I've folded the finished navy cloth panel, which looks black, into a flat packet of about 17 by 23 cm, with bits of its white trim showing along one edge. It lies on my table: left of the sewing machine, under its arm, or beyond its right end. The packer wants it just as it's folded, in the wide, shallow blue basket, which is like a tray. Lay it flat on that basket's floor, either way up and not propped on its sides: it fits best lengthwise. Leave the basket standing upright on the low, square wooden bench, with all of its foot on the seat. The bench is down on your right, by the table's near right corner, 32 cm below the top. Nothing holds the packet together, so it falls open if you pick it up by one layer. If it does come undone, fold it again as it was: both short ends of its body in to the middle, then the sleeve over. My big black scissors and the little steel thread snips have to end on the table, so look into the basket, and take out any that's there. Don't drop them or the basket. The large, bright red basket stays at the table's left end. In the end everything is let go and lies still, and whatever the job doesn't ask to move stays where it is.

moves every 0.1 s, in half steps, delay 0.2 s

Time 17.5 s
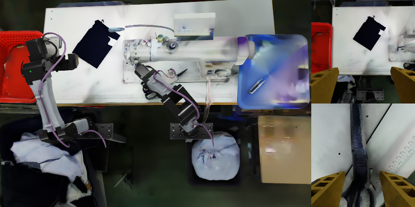C578 R484842340518597515553504415062 L383767349501587549600501496093

R528494496503500484500
R522494496502500488500
R518496495499500491500
R513496493498500493500
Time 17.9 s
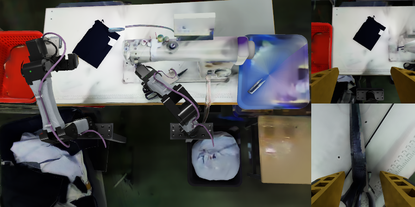C578 R486842341522596518553503415062 L383767349501587549600501496093

R508496494
R504498495
hold
hold
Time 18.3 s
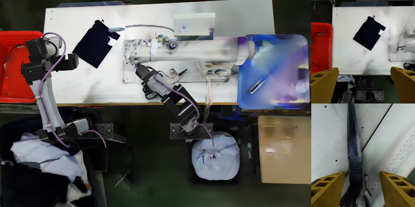C578 R488842340525595517553501416062 L383767349501587549600501496093

hold
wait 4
R496480499
R495460496
R502438482
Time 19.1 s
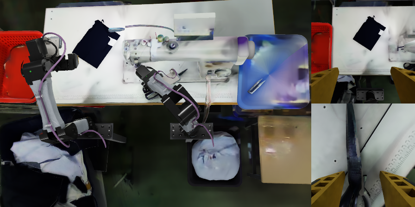C578 R488841340526595516553500416062 L383767349501587549600501496093

R507422471
R530420457
R550424448
R567440452496502501494
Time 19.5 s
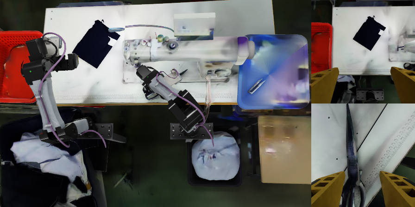C578 R491832336525595518554502416062 L383767349501587549600501496093

R582458452492502500494
R589470457489500496500
R558484468489496496500
R553482472490494499495
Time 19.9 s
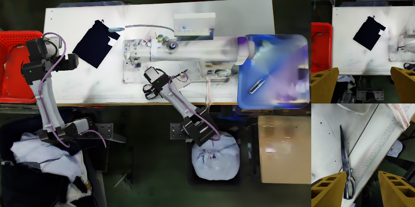C578 R503822330523595519550505414057 L383767349501587549600501496093

R558482474491494501495
R574476471493496502500
R547484477493492502500
R546488481491488501500
